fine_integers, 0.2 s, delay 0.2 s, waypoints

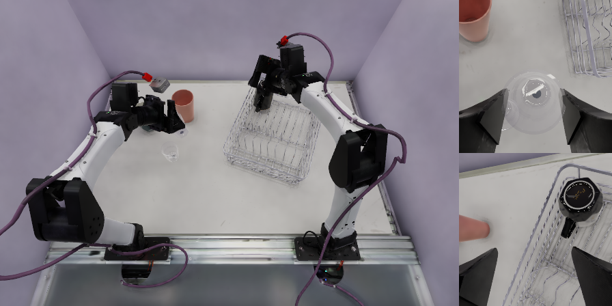R 522 -106 225, 76 32 -56, 8 -91 -41, 87. L 375 193 199, 59 -57 -57, -49 -81 31, 62. Camera -111 12 855, 49 0 -87, 0 -100 0
52198,-10557,22488,-24564,1457,-11623,8737,37457,19315,19917,23619,-4624,10528,6195

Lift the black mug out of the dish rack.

55198,-12957,19088,-27217,712,-13243,8820,35457,22715,16917,25256,-7264,11469,2121
